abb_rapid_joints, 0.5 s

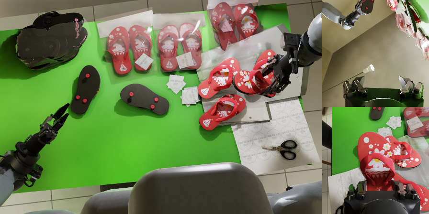R joints 32 12 -84 96 27 -22 -75, 346 -336 165, -21 32 -92, 96 -10 -25, 59. L joints 65 -28 27 -73 65 16 -82, 329 264 161, 61 -75 26, 53 14 -84, 81. Camera 114 0 1339, 16 -2 -99, -10 -100 0
T_ROB_R: MoveAbsJ [32.0,12.5,-84.0,95.6,26.5,-21.9,-75.2], vmax, fine, tool0;
T_ROB_R: g_MoveTo 58.6;
T_ROB_L: MoveAbsJ [64.7,-27.5,26.7,-73.0,64.9,15.9,-82.0], vmax, fine, tool0;
T_ROB_L: g_MoveTo 81.1;

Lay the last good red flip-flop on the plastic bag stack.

T_ROB_R: MoveAbsJ [34.1,7.1,-85.9,101.8,9.6,-24.4,-71.6], vmax, fine, tool0;
T_ROB_R: g_MoveTo 43.8;
T_ROB_L: g_MoveTo 82.1;
